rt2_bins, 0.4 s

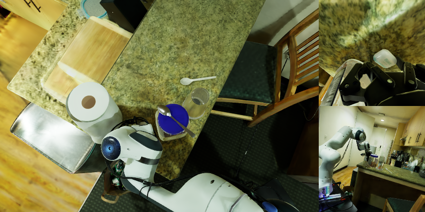R 693 174 10, 17 -37 -91, 91 42 0, 67. Camera 520 203 997, 22 -13 -97, -49 -87 0

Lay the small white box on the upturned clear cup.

0 128 128 128 128 129 128 185
